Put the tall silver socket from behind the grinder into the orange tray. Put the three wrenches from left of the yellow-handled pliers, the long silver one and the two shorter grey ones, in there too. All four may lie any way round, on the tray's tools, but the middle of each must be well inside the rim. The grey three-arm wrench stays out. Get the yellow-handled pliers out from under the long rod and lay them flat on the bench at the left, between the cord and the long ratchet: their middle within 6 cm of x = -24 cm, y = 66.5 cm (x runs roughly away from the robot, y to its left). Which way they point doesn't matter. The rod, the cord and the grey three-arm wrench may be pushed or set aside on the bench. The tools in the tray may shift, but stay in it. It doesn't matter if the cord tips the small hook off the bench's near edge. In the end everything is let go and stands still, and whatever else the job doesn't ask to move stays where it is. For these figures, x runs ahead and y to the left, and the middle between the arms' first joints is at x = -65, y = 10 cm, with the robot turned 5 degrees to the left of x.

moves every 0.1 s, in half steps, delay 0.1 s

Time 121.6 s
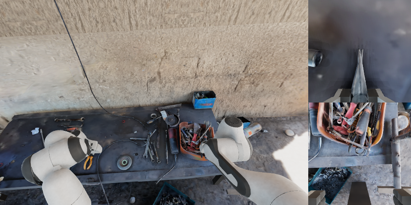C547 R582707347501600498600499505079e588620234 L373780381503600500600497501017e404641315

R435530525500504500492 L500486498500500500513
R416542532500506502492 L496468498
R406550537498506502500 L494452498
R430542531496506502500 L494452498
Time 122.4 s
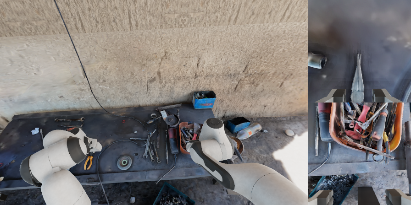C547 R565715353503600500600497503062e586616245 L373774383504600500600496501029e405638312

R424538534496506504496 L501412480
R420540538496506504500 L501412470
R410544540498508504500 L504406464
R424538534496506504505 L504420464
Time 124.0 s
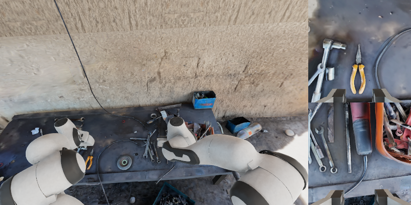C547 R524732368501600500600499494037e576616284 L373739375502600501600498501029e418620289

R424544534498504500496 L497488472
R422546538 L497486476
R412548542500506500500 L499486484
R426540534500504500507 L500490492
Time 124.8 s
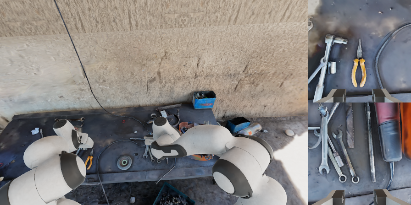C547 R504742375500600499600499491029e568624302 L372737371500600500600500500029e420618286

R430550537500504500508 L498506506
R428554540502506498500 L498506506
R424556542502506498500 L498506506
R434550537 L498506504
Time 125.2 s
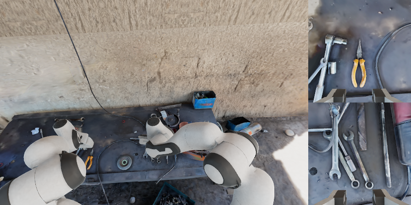C547 R494747379500600499599500489030e564629310 L373736371500600500600500500029e420618286

R442548533 L498506504
R450542532 L498506504
R456538530502504496500 L498504504
R463532526 L498502504
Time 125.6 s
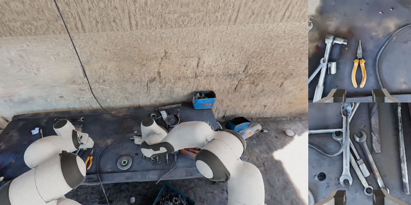C547 R486752382499600499599501488030e559635315 L373737371500600500600500501029e420619286

R467530522 L498500504
R473526519 L498498504
R477522519 L498498504
R479522517 L498498504
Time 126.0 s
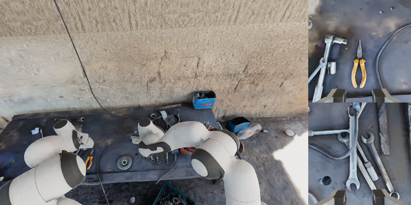C547 R481755384499600499599501487030e556639318 L372738371500600500600500501029e419619287

R479522517500504496500 L498498504
R479522517
R483520515
R487516513
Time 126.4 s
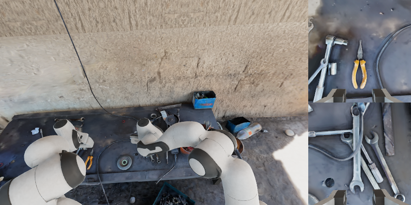C547 R479757385499600499599501486030e554641319 L372737372500600501600500501029e419619287

R491514512
R496512510
R496510508
R496510508
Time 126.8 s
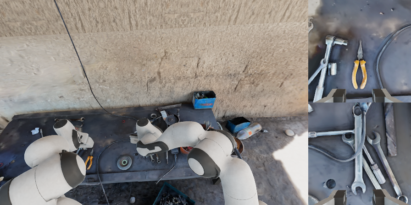C547 R478758385499600499599501486030e554642320 L372737372500600500600500501029e419619287

R496510508
R496508506
R498504504
hold
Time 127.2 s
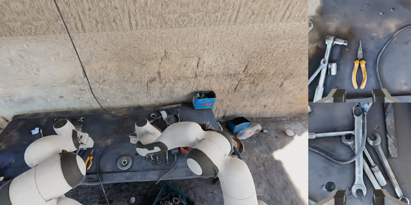C547 R478759386501600499599499485030e553643320 L372737372500600500600500501029e419619287

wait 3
R502498498
R502498498
R502498498
R502498498
R502498498
R502498498
R502498498
R502498498
R502498498
R502498498
R502498498
R502498498
R502498498
R502520496
R500544494
R500568494
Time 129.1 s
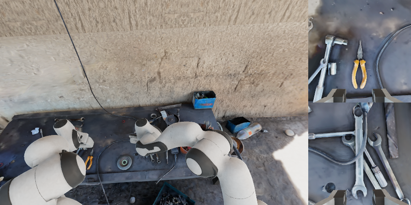C547 R478759386501600499599499485030e552644321 L372737372500600500600500501029e419619287

R496584496
R492576500
R490570502
R488560503
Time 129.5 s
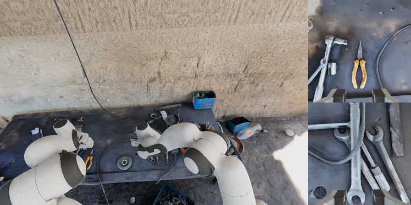C547 R479768384502600499599498485030e551647323 L372737372500600500600500501029e419619287

R486546507
R486540509
R485538511
R485534511
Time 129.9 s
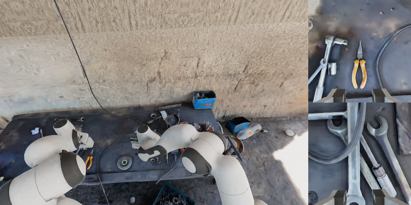C547 R480774384502600498599498485030e549650324 L372737372500600500600500501029e419619287

R485534513
R485534511
R485530513
R485528513
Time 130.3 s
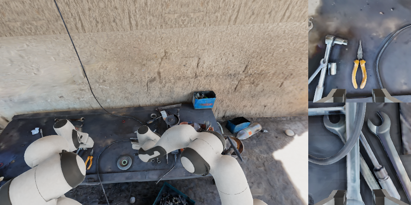C547 R480776383502600498599498485030e549651325 L372737372500600500600500501029e419619287

R485526513
R485524511
R485524511
R485524511
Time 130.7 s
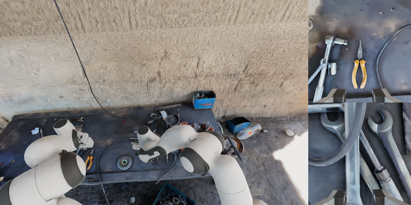C547 R480778383502600498599498485030e548652325 L372737372500600500600500501029e419619287

R485522511
R485520513
R485518513
R485518513
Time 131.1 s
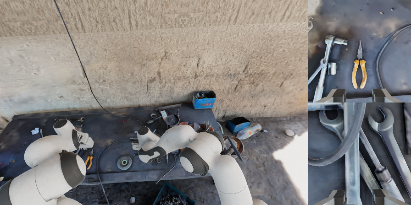C547 R480778383502600498599498485030e548653326 L372737372500600500600500501029e419619287

R488516509
R490514507
R494508504
R498504502
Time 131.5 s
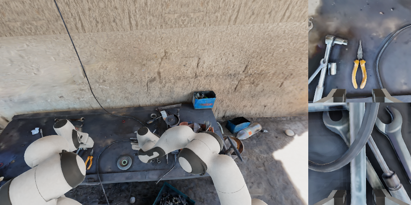C547 R478780385501600500599499485031e547655326 L372737372500600500600500501029e419619287

R500504502
R500504502
R500504502500500500470
R500504502500500500470
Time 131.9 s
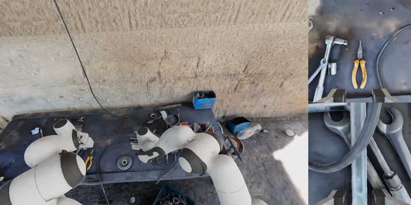C547 R478780385501600500599499485025e547655326 L372737372500600500600500501029e419619287

R500504500500500500483
R500504498500500500483
R500504498500500500483
R500504498
R500504500
R500504500
R500504498
R500504498
R500504498
R500504498
R500504498
R502488498496502502490
R504472496492504502490
R514468493492520504490
R523466489490536503490
R531462484490546503490
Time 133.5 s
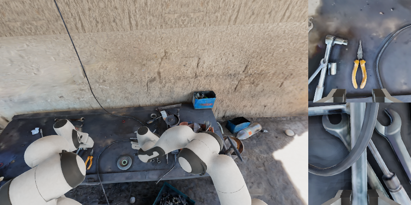C547 R478780386500600499598499481018e547655326 L372737372500600500600500501029e419619287

R539456480490548503490
R557424473492534502490
R572392468494520502490
R595370473492512502490
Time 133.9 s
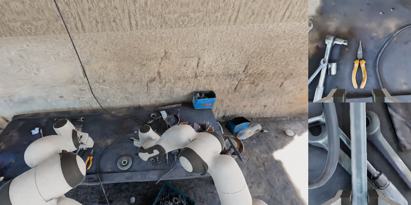C547 R481778386499600497592500462018e549652326 L372737372500600500600500501029e419619287

R583388472492508502490
R597390475488504503490
R609396477486502505490
R627396484482502507490
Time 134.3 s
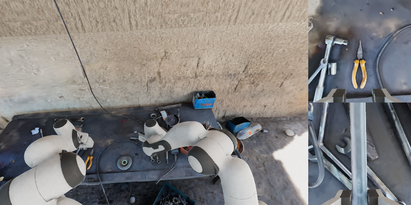C547 R491764388498600496590500457018e556642321 L372737372500600500600500501029e419619287

R629408488484502507490
R623420488486500507490
R609432483488500505490
R574450472490500505490
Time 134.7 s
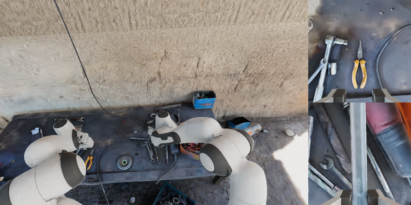C547 R509754393496600491589499455018e566635318 L372737372500600500600500501029e419619287

R569460473492500506490
R575466476494500506490
R589468482494500504490
R577470480494500504490
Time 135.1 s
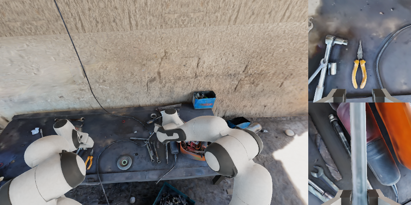C547 R519752395496599490589499454018e570632316 L372737372500600500600500501029e419619287

R581470482494502504490
R585470482494502504490
R595470485494502504490
R575470480496500504490
